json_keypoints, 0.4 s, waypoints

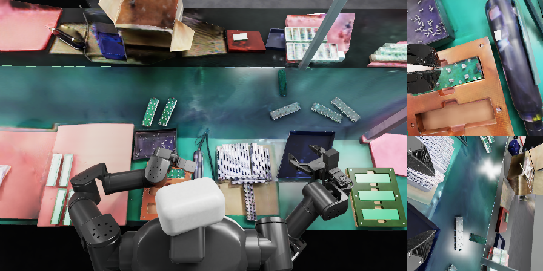R 381 -446 237, 77 31 -56, 37 -93 -1, 92. L 348 130 65, 2 6 -100, -95 32 0, 4. Camera 38 -44 1337, 35 0 -94, -2 -100 -1
{"right": {"points": [289.1, -483.2, 304.8, 360.2, -393.5, 238.0, 401.8, -497.9, 236.6]}, "left": {"points": [344.9, 122.6, 184.4, 336.5, 134.1, 64.7, 358.9, 126.5, 64.7]}}

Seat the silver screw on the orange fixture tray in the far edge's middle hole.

{"left": {"points": [344.9, 121.8, 175.3, 337.7, 132.5, 55.6, 356.7, 126.1, 55.6]}}
